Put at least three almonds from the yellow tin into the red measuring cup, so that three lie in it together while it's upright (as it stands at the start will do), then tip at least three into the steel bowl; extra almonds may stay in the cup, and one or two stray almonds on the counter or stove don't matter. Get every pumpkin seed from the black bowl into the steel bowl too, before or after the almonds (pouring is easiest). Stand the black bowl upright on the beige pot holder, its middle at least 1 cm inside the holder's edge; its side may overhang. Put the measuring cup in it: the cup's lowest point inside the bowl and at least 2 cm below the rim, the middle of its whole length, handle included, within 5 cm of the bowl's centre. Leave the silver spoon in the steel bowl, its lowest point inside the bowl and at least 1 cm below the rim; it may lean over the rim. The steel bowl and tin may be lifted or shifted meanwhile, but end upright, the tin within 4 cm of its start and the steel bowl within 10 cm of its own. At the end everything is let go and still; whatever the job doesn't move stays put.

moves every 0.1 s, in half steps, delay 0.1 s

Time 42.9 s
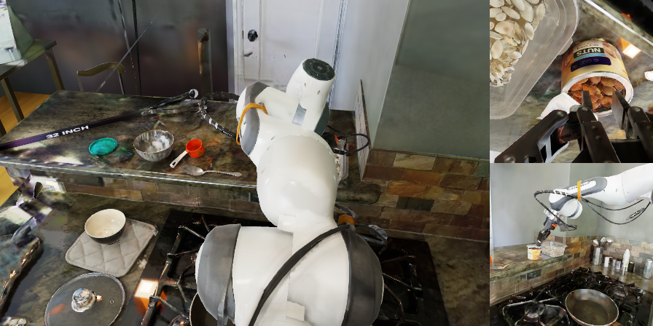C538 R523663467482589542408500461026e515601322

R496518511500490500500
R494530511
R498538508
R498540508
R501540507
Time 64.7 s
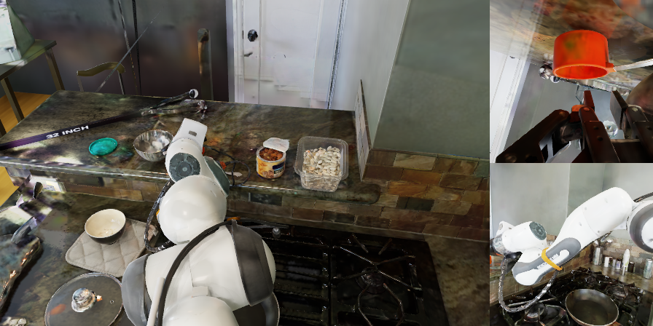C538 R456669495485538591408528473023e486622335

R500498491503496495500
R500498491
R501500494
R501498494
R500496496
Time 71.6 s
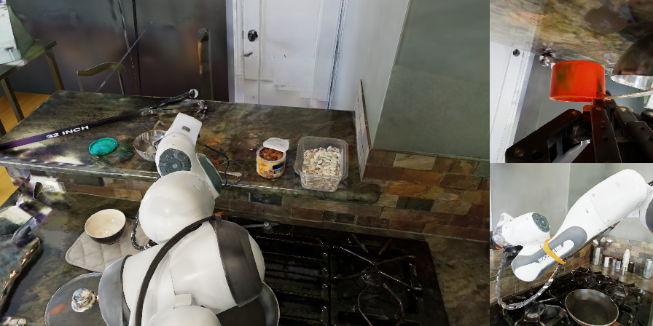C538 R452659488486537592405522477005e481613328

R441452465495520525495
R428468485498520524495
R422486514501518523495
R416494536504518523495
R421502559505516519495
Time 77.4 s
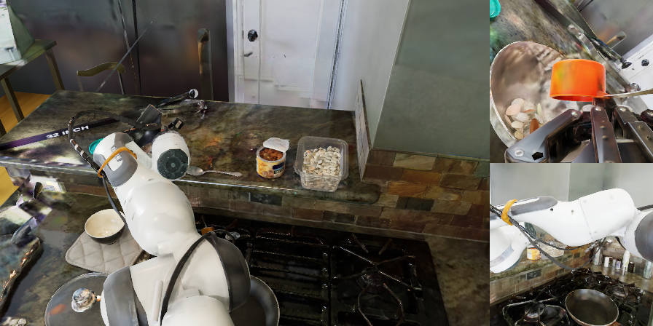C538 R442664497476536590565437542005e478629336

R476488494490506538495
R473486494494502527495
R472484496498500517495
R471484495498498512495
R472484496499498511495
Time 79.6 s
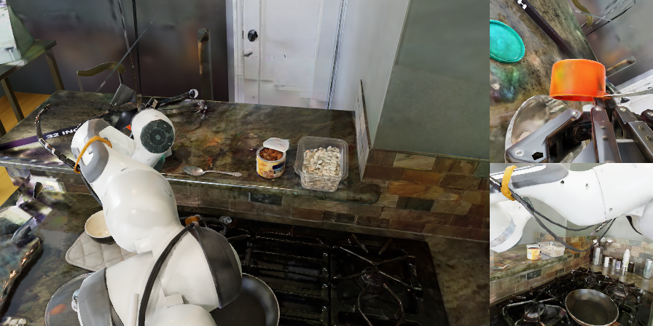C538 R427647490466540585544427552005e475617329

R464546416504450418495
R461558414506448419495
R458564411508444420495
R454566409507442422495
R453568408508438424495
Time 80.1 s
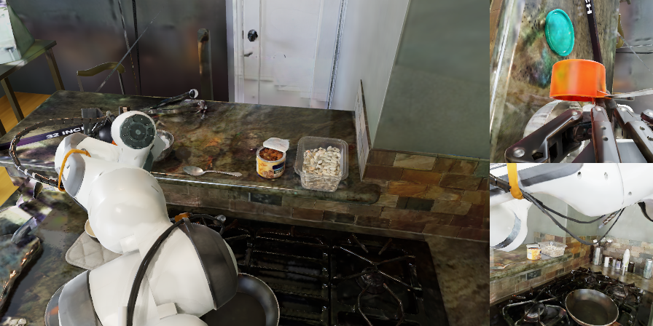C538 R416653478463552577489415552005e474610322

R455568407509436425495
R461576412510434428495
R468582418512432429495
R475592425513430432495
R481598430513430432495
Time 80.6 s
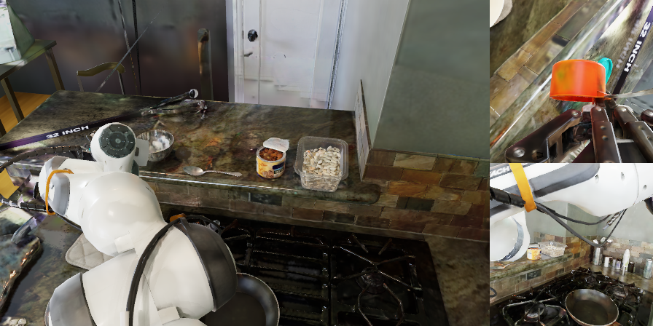C538 R403665464460562567438428530005e474606320

R485602432513428434495
R484604434514428437495
R485606439513434448495
R487612445512442454495
R495606459508456465495
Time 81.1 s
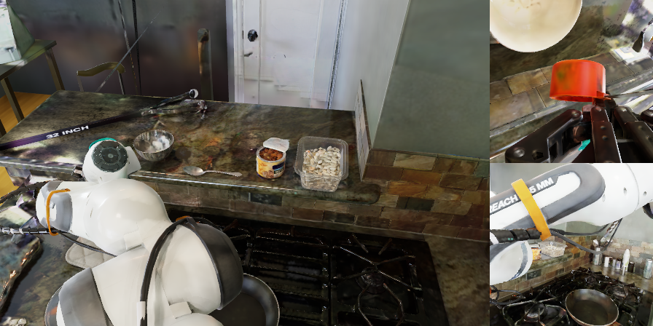C538 R397681454458571557413451496005e475606321

R499600472507468474495
R506582485507480483495
R508570493507486488495
R509554496505490491495
R508544498505492491495
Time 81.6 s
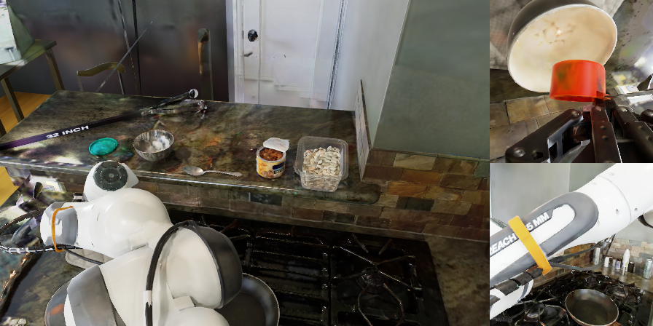C538 R395697449458575551409463480005e475610324

R508530498504492493495
R507520499504492493495
R507514499504492493495
R509510500504494493495
R509510500504494493495
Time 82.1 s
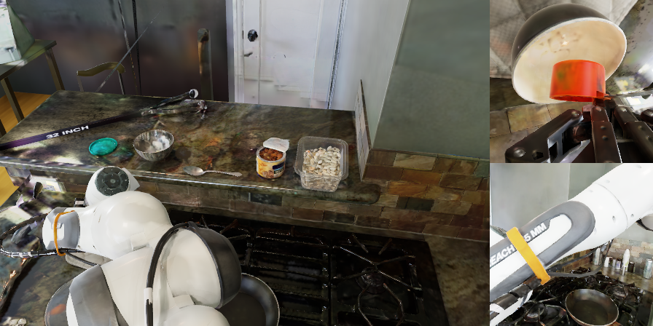C538 R395701448458575551409464479005e475612325

R509510500504494493495
R507510499503494495495
R507510499
R504506497
hold
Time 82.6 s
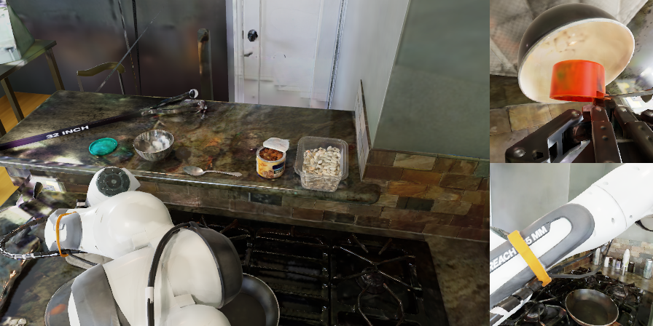C538 R397702449459576551409467476005e475612325

hold
hold
hold
hold
hold
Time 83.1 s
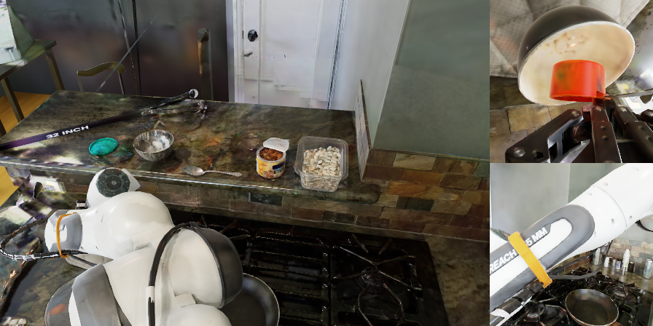C538 R396702448459576551409467475005e475612326

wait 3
R501506498
R503512499
R503522499
R503528499
R502534501
R499536502
R498532504
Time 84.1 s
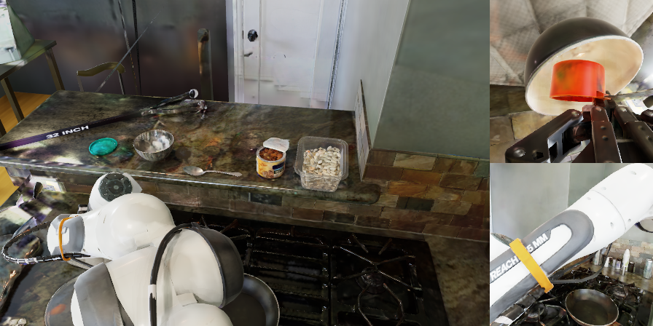C538 R397705448459576550409467476005e476613326

R497524505
R496516507
R496508507
R496504507502500501514
R496502507502500501512
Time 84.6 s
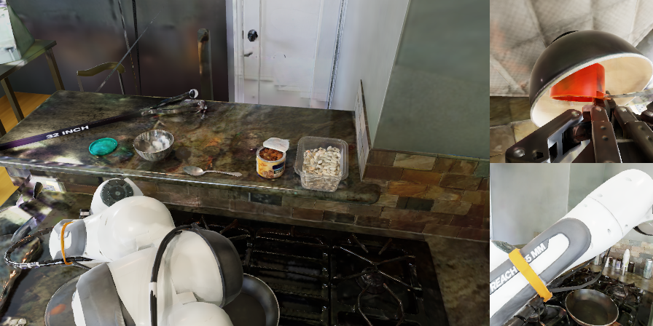C538 R397709447459576550409467476005e475615327

R496502507502500501512
R497504505502500501509
R502496501
R505490496
R515468485
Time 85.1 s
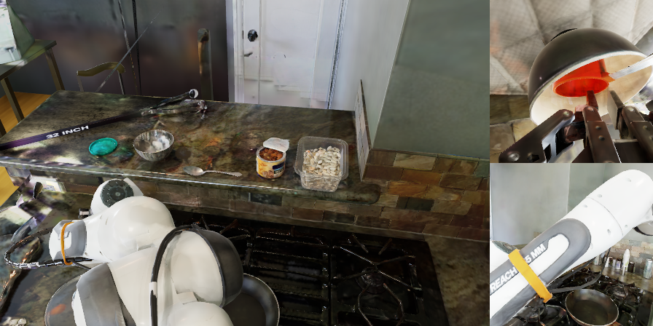C538 R397709448459575551409467475017e476614327

R523450474
R545432463498494495509
R565420456500488491509
R594418458502476485507
R618424460500466479500
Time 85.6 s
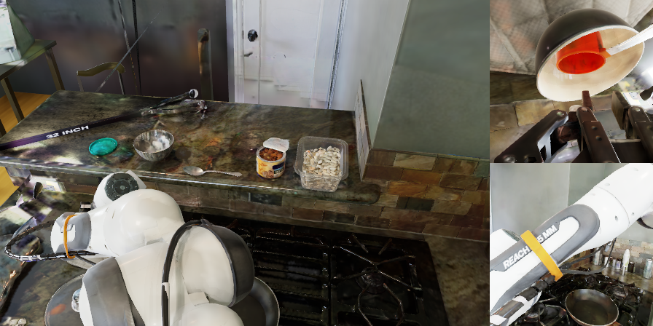C538 R402700447457574552410468471026e481609325

R637432466501458473500
R647438474504452472500
R646444480505448471500
R642450487506446473500
R634454497506446473500
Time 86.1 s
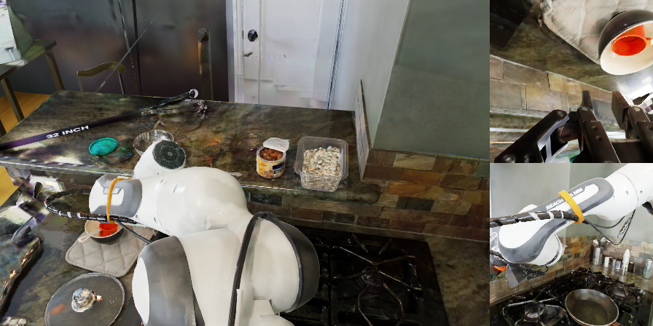C538 R427687447455578545417483446026e500599320

R630456505506444476500
R623454513507444479500
R622450519508444482500
R618452526507444483500
R615456532508444486500
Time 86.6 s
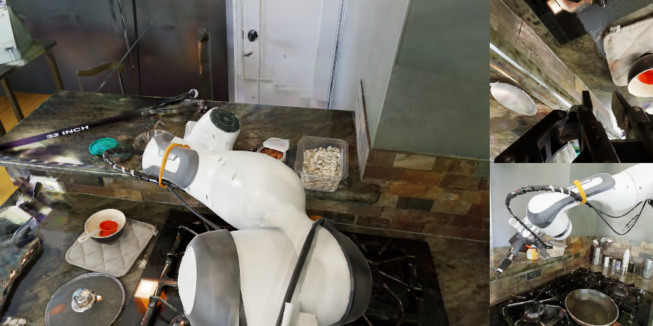C538 R455678451455582535439500421026e512597318

R613464544509442487500
R611472555509442489500
R603480561508446490500
R595484568506450494500
R576490565505456496500
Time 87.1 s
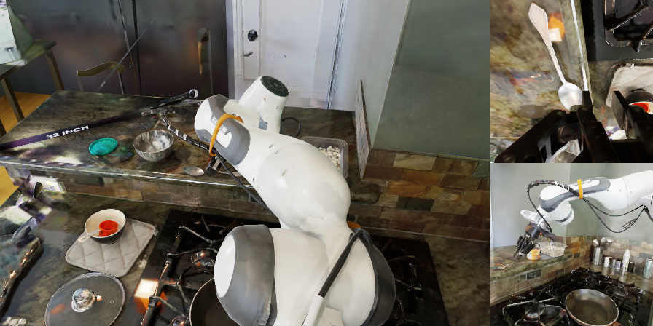C538 R478670457454585526467511406026e520602321

R563494560504462497500
R539500549504470497500
R521502541503478499500
R502504526501486498500
R491502516499492497500
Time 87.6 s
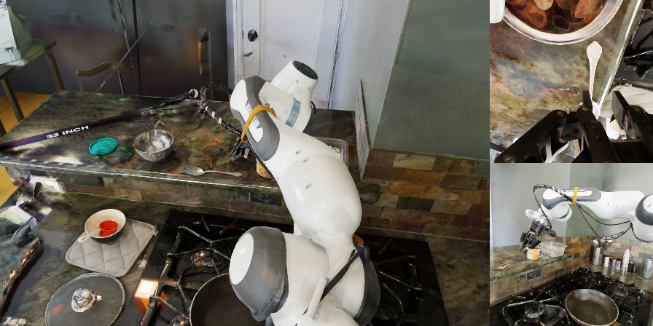C538 R493668465451585519489516402026e524619333

R486500508499494497500
R485498503
R487498499
R488500498496496495500
R488500498
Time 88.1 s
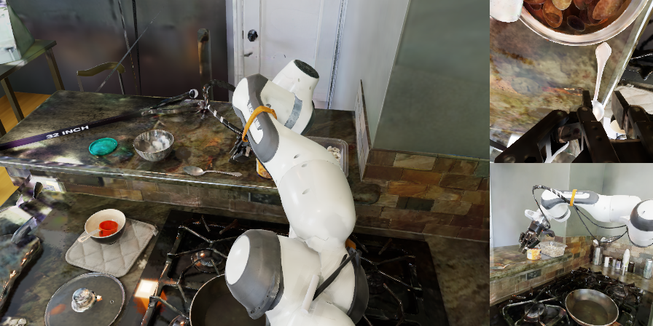C538 R493668468450585518492516402026e522624336

R491500500e490508506
hold
hold
R505500498
hold
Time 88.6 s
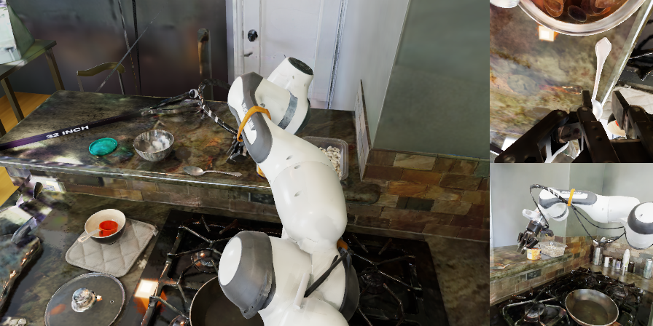C538 R491668468452586517494516401026e519626338

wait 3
R496508498
R494518499
R488538500
R484556505
R484562507
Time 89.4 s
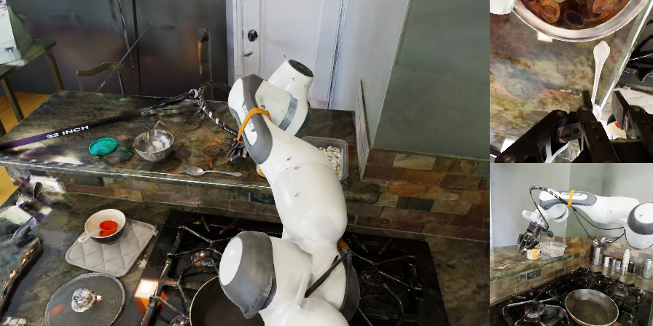C538 R491671468452586516494515401026e519627338

R484560507
R490550506
R493538505
R496526503
R498518504
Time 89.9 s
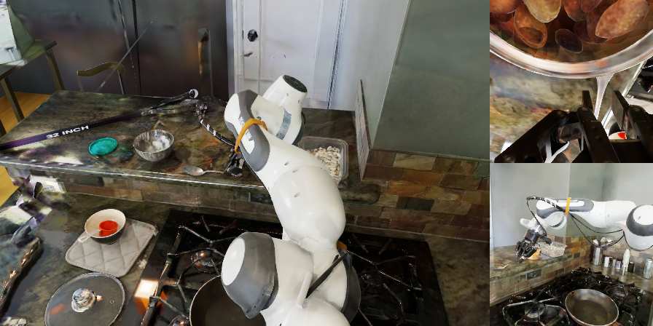C538 R489680468451586515493514401026e520628338

R499512502
R499508502
R499506502
R499506502
R499506502
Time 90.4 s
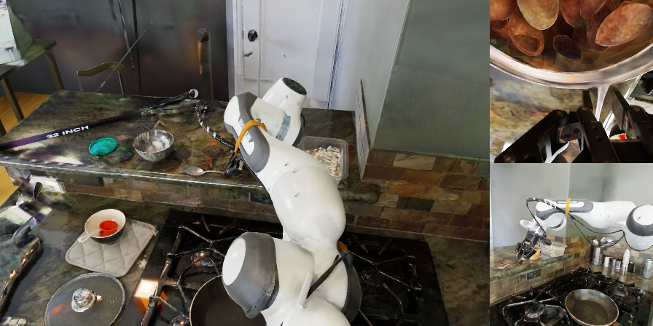C538 R489682469451586515493514401026e520628338

R498506499
R499506497
R500506496
R500506496
R500506496
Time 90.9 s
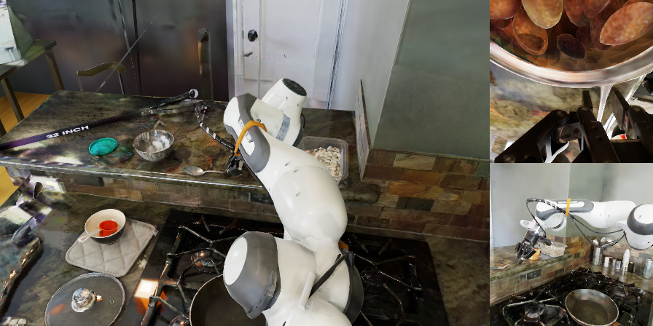C538 R489681469451586517493515401026e521627338

R500506496
R500506496
R500506496
R500506496
R500506496
R500506496499500502474
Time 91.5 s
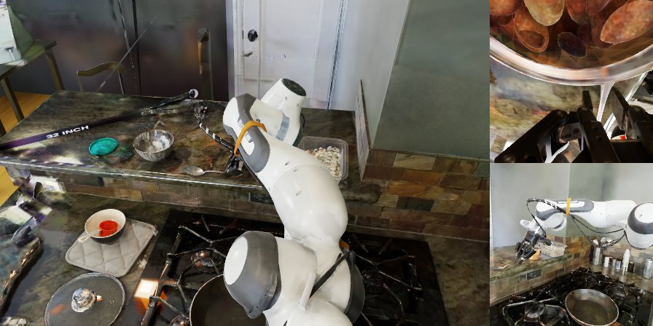C538 R489681469452586517493516402026e521626338

R500506496499500502474
R499506497499500502477
R500502500499502502486
R497494501499502502491
R496488498499502502491
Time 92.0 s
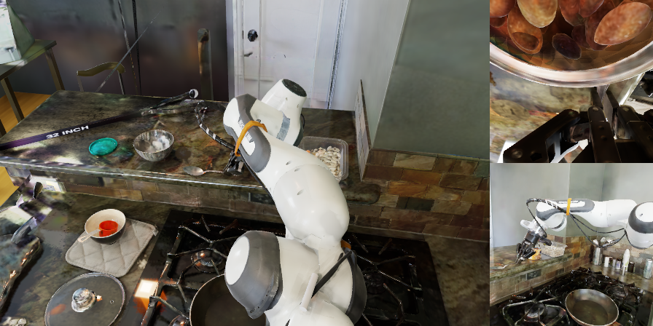C538 R489682468452586517494516401010e521625337

R489468499503502499491
R483448498
R471414502512502491491
R464382512520504484491
R451360519528504474491
R440350522533506470491
